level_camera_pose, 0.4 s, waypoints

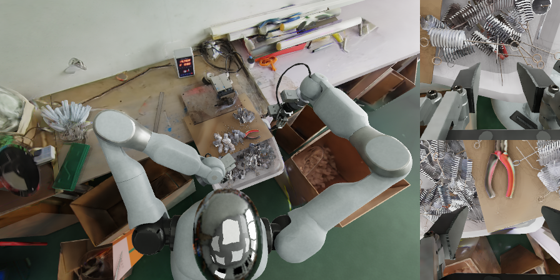R 299 943 465, -34 94 -5, -15 0 99, 77. L 69 1018 221, 21 97 15, 58 0 -81, 41. Camera 1090, 1 93 37, 100 -1 0
R575736366466594495485500599077 L517755305521597515558500419041

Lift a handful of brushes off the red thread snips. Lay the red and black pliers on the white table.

R568756365466594494485501599077 L522760310531594511577482439042
